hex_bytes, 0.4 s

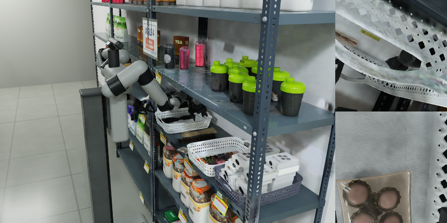R 208 764 1969, 16 93 32, 89 -28 36, 64. L -114 699 1897, 73 63 26, -59 41 70, 89. Camera 815, 0 34 94, 100 0 0

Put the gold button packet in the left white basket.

678803451718AD47CC4B5800800800800800800024
